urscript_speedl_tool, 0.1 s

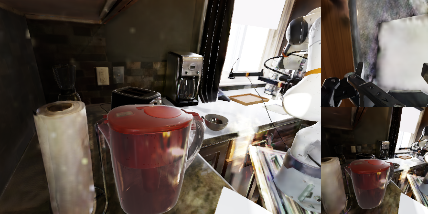R 899 324 996, -1 100 0, -37 0 93, 88. Camera 395, 2 37 93, 100 -4 0

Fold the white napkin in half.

speedl(in_tool([-0.066, -0.030, 0.077, 0.02, -0.03, 0.01]), a=5)
rq_move(117)
